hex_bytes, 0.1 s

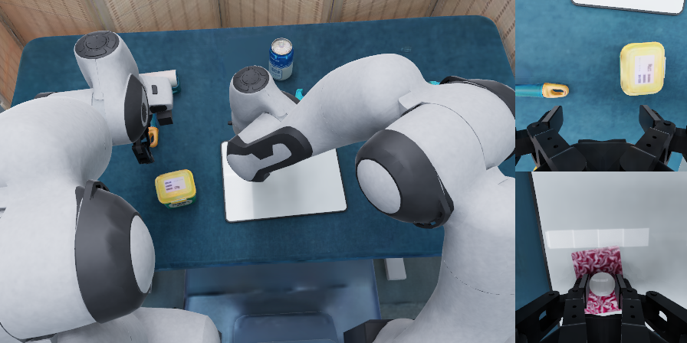R -21 1025 497, 0 100 0, 1 0 -100, 28. L -255 889 468, 1 100 0, 18 0 -98, 85. Camera 1054, -1 91 41, 100 1 0

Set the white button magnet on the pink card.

800800800800800800DB5800800800800800800017
